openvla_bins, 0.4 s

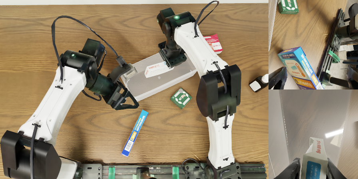R 139 -103 895, 2 38 92, 44 83 -35, 28. L -12 32 718, 75 40 52, 37 39 -84, 70. Camera 900, 0 -32 -95

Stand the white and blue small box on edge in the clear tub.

128 134 147 129 127 128 69 128 128 128 128 128 128 190
